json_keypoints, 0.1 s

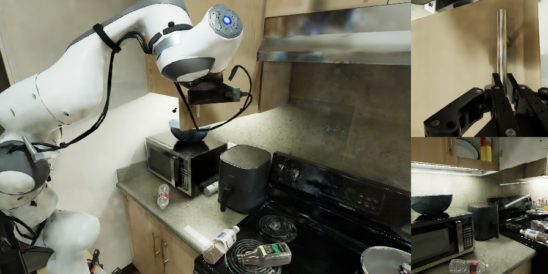R 428 -190 736, 52 70 -48, -81 58 -3, 13. Camera -125 -718 852, 70 62 -35, 67 -75 0
{"arm": {"points": [366.1, -274.2, 794.6, 441.7, -199.3, 736.9, 415.0, -180.2, 736.0]}}

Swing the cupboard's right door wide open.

{"arm": {"points": [365.9, -291.5, 792.8, 435.2, -210.8, 736.3, 418.8, -199.3, 736.2]}}
